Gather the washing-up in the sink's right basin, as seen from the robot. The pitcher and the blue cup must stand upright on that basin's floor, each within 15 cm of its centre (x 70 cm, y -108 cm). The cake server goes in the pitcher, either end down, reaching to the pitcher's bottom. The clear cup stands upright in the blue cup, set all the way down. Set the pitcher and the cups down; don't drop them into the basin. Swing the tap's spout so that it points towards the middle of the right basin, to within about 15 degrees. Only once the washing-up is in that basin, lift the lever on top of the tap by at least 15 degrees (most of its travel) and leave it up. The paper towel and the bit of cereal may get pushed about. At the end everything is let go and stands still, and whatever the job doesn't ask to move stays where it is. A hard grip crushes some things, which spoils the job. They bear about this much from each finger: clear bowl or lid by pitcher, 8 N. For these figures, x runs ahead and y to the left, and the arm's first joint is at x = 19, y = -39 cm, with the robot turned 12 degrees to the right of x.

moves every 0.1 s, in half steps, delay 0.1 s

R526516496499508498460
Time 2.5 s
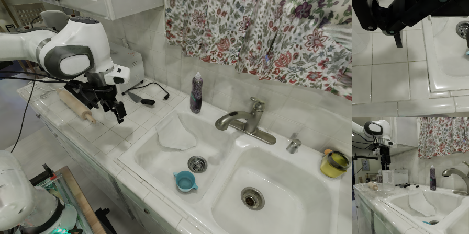C545 R438624372497600500423498564088e361542283

R551532494499514498460
R572544492497520495460
R585558489493528494460
R590564488491532494468
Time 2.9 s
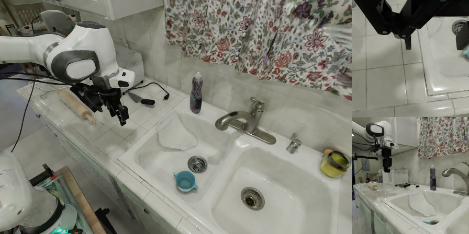C545 R443627371497600500427498569061e363541286

R584562488492534492478
R581564490492538492487
R581564490492540490500
R570554493492536492500
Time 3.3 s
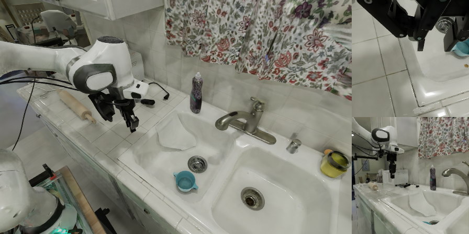C545 R454637369499600497441502580034e369539293

R570556493494530492500
R574556494494526492500
R578558493496524493500
R583562492495524495500
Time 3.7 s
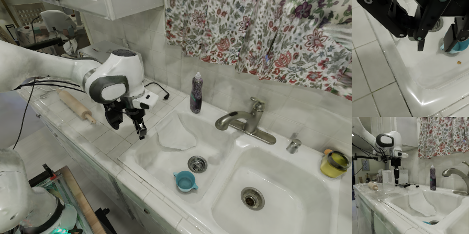C545 R463646368501600495454505589034e376538300

R586564493493524494500
R588562494493524494500
R590564494493526496500
R590564496493526496500
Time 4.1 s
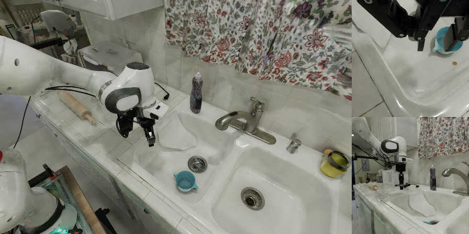C545 R472656366502600493465508593034e385538306

R590564496493526496500
R590566494493526496500
R590568494493526496500
R588568494491524496500
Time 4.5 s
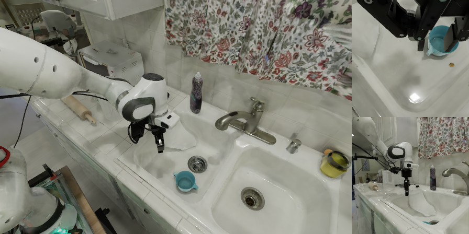C545 R482666365501599490477510597034e396541313

R590568494491524496500
R590570494491524496500
R590568496493524496500
R588572494493524496500
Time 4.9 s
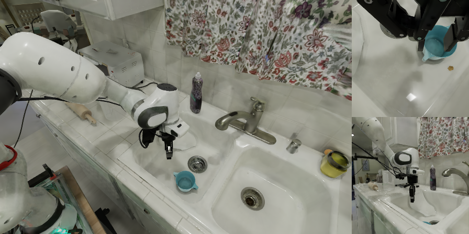C545 R491677363500599487489513599034e408545320

R588572494493524496500
R584568495493522496500
R569552497495516497500
R558546498495514497500
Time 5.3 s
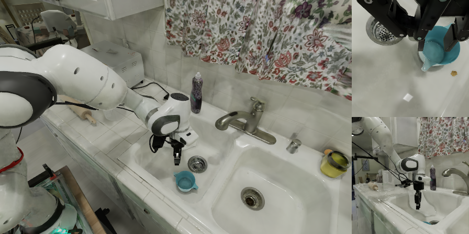C545 R501687362498599484501516599034e418552326

R550538498495512497500
R546534499497510497500
R542530498497508497500
R537524499497508495500
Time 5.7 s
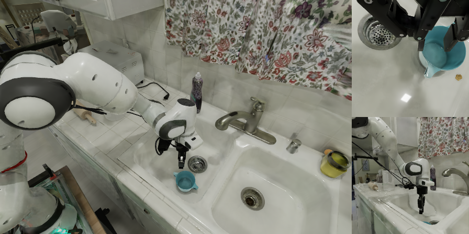C545 R505693361497598482506518598034e424556329

R533520498499508496500
R531518500499506496500
R529516499499506498500
R529516499499506498500
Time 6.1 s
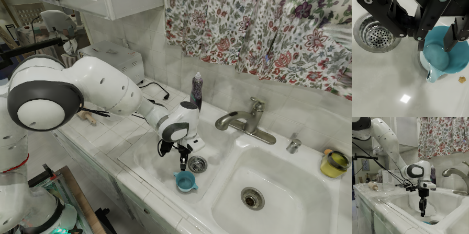C545 R508697361497598482509519598034e426559330

R529514499499506498500
R525510500
R520506501
R518502501
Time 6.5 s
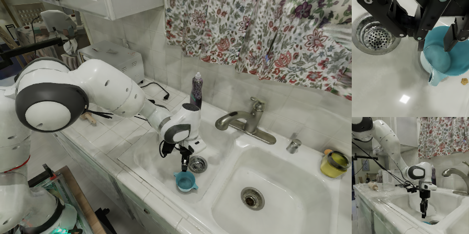C545 R509699361497598481510519598034e428561331

R516498502
R514498502
R508498500
R504500499
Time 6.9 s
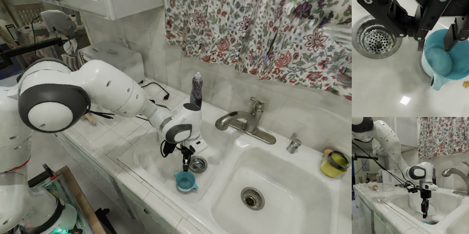C545 R511699361497598481512519597034e429561331

hold
hold
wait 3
R499526498
R499552498
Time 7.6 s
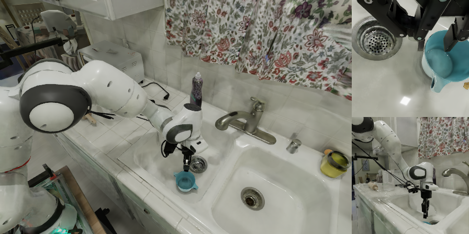C545 R511699361497598481512519597034e429562332

R500564498
R502566499
R506560500
R509552498
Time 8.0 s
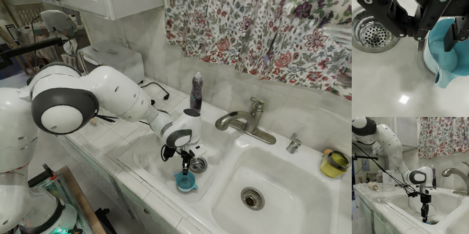C545 R510707360496598480512520597034e432566333

R508532500501500496466
R508518502501500496466
R508506502502498499470
R507498504502498499479
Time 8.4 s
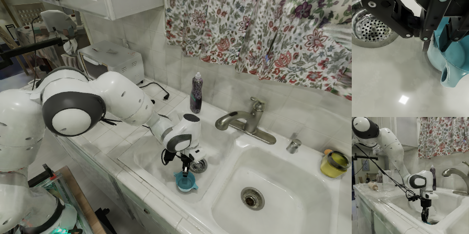C545 R510713360496598480512520597016e434569335

R508498502502498499489
R503500503
hold
hold
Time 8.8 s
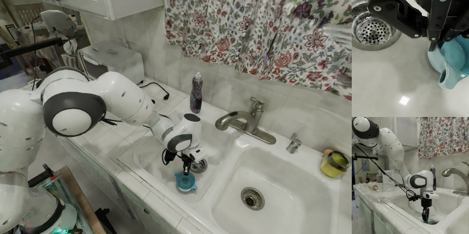C545 R512713360497598481512520597004e434569335

hold
hold
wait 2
R498456500
R498412500
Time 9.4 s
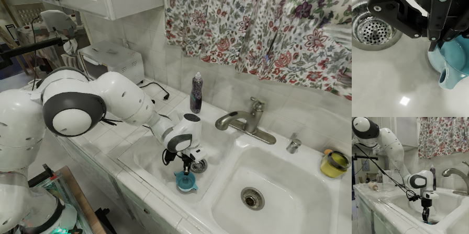C545 R512713360497598481511519597004e434569335

R499368496
R496338491500498502497
R486368488
R479414486
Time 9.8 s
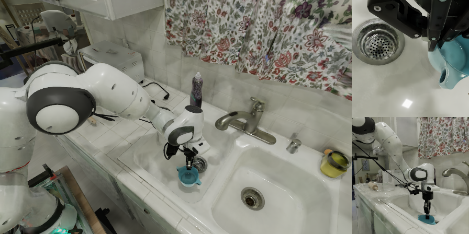C545 R515701361499598482510518598004e431564332

R473460485497502505497
R471488484497502505497
R475496485497502505497
R478494488497502505497
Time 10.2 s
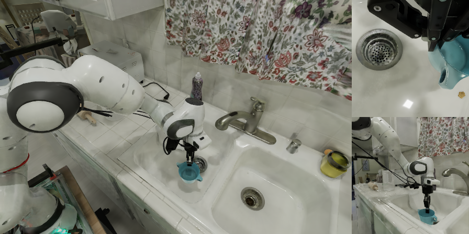C545 R515692361500598483510517598004e427559329

R484488492
R489486495
R492486498
R496492499
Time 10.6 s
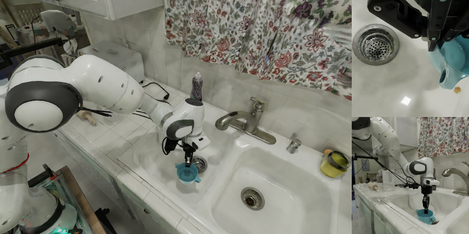C545 R513691360498598481510519598004e426558329

R498498500
hold
hold
hold
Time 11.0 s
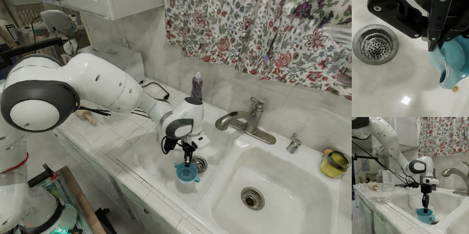C545 R512690359497598481510519598004e425558329

hold
R503502503
R501502502
R501502502
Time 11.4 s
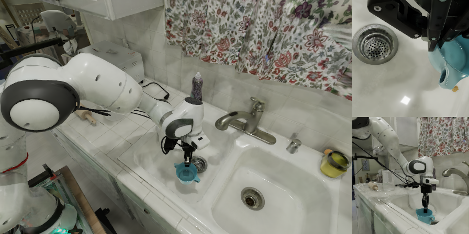C545 R512690359497598481510519598004e425557329

R501502502
R501502502
R509458498500498500497
R515416491500494500497
R527376484500486500497
R535350476500480500497
R551352461500468500497
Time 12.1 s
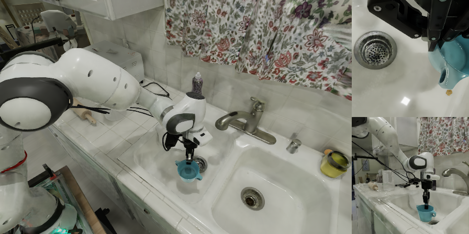C545 R514681359498598481508519598004e423555327

R563364448500460500497
R574402436498454500497
R579432432498450501497
R566462443496458501497
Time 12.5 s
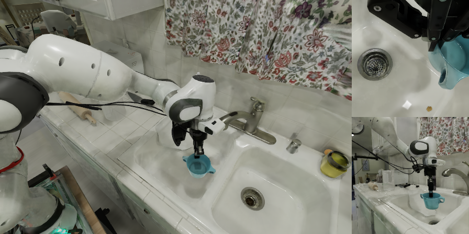C545 R522661353502599483490517598004e418550322

R570478444494454500497
R576486443494448500497
R567492457494458499497
R576500451494456499497
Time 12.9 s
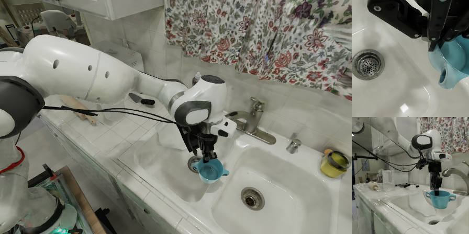C545 R529657346504599484472517595004e419550319

R587508450495450497496
R599518445495446495497
R604528440497444495497
R589528451497456495497
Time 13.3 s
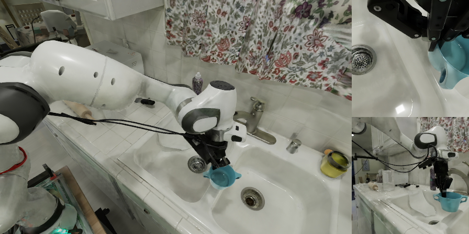C545 R538657337508599485450517585004e424553318

R588536456497460495497
R589542461499460496497
R592546464499460496497
R595554460499462496497
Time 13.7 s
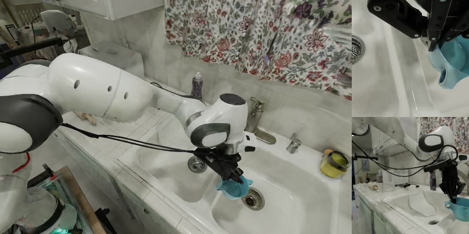C545 R547662330511598486434518573004e430557316

R595560458501466496497
R595562460501468496497
R594566462503472497496
R594568464503476497496
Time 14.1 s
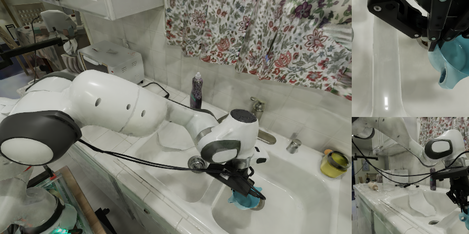C545 R556671323513598486424519562004e438564315

R593570466505478497496
R593572468505480495496
R593574468505480495496
R591576468505482495496
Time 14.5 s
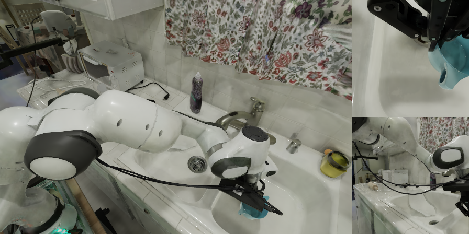C545 R565680317513598487418518555004e446573312

R591578468505484495497
R590580469506484493497
R588580469506486493496
R582582471506488493496
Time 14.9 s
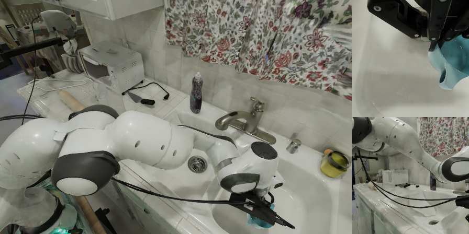C545 R572690312513598488415518550004e452583310

R574576476506490493497
R565568481505492495497
R558556484505492495497
R549546486505494495497
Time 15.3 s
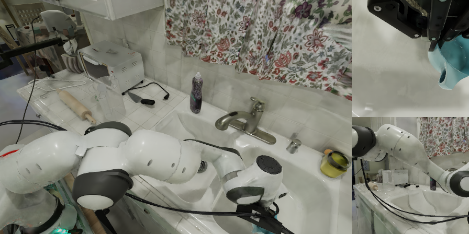C545 R580702308515598489413518546004e458597308

R538530489505496495497
R529524491505496497497
R523520491505498497497
R520520493
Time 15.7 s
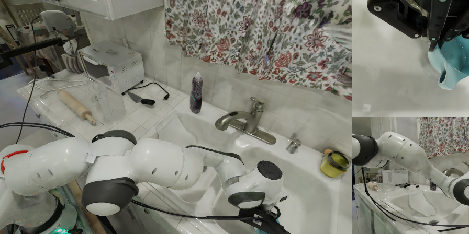C545 R583707307516598489413519545004e460604308

R517522492
R517524492
R517524492
R517520492
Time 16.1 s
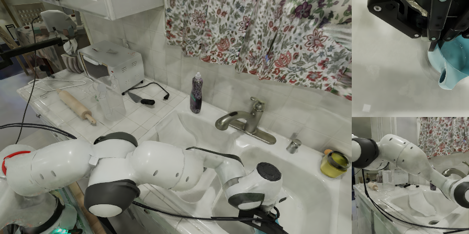C545 R583710308516598489413519545004e460606308

R517514492
R517508492505498497497
R517504492505498497497
R517504492505498497497
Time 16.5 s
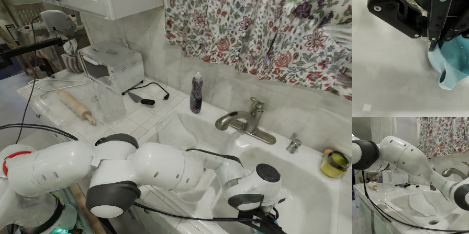C545 R583712308516598489412519544004e460608308

R515504491
R510504492
R505504497
hold
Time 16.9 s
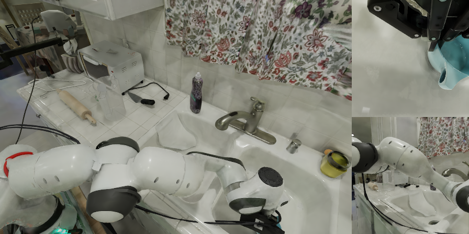C545 R585712306517598491412519544004e461610306

R499500506
R499498506
R498498501
hold
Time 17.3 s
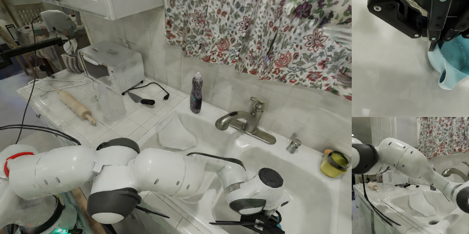C545 R586712307517598492412519544004e461611306

R496498499
R496498499
R496498499
R496498499
hold
hold
hold
R497498497
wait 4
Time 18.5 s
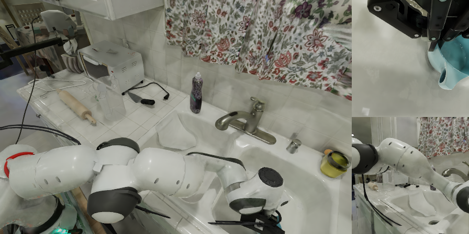C545 R586712306517598491412519544004e461611306

hold
R498498501500500500530
R498498501500500500530
R498500501500500500528
R496500499500500500519
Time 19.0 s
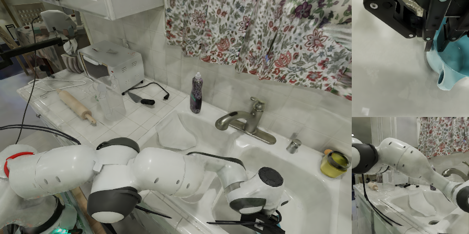C545 R586712307517598491412519544015e461611306

R496502499500500500510
hold
hold
hold
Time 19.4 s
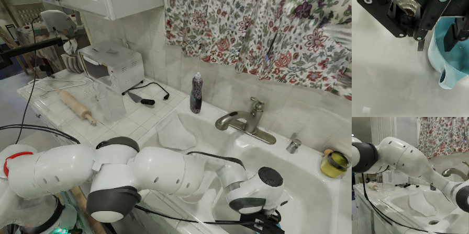C545 R585712306516598491412519544034e461610306

R504500501
R504500501
R506500501
R504502501
R504502501
R497458503
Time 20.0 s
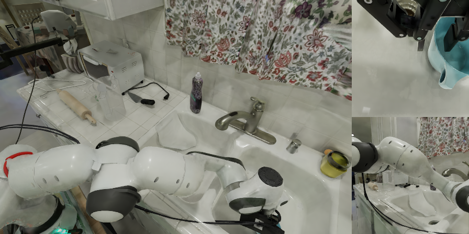C545 R585712306517598491412519544034e460609306

R488414507
R464384520
R438370532501500502500
R408376545503498505500
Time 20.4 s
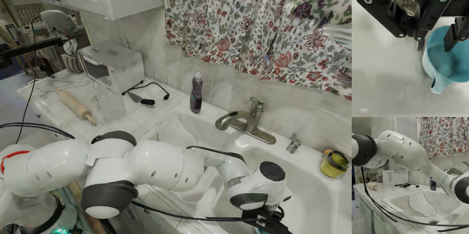C545 R585704307519598491412521543034e460604306

R388390552502498507500
R403430539502498507500
R430464525
R458490510
